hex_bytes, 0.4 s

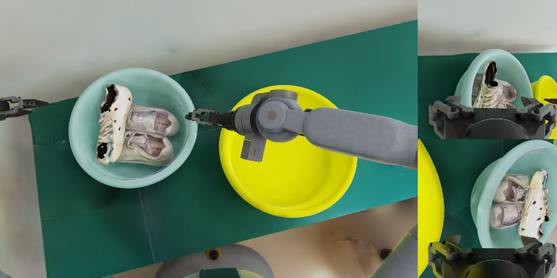R -20 880 331, -57 77 29, -81 -59 -2, 103. L -429 807 339, 66 68 33, 73 -68 -7, 103. Camera 1085, 0 95 30, 100 0 0

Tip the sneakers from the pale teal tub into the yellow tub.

8107CF8C07FD7FB7F56AA7786EA9AB81380C7F16B4
